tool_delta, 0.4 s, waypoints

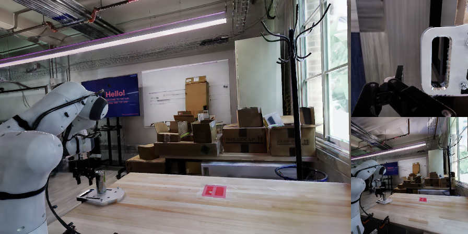R -592 434 1118, 1 100 3, 95 0 -30, 87. Camera 501, 0 5 100, 100 7 0

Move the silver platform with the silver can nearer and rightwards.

R491496496499496498501
